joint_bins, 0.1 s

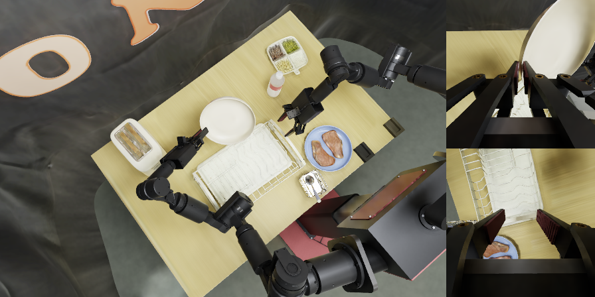R joints -35 85 75 -92 49 109 -9, 411 35 203, 4 37 -93, 96 -28 -7, 61. L joints 31 86 -137 -82 -39 117 12, 588 304 237, 26 -79 -56, -54 -60 59, 8. Camera 270 433 1475, 17 -12 -98, -62 -79 -1

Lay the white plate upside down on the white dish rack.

129 133 132 124 116 125 147 184 128 128 128 128 128 128 128 0
